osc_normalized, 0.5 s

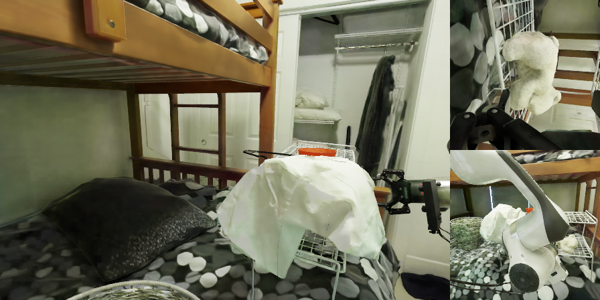R 592 -159 262, 82 51 -25, 22 13 97, 88. Camera 47 611 578, 91 -37 -21, -37 -93 1

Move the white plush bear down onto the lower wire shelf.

done
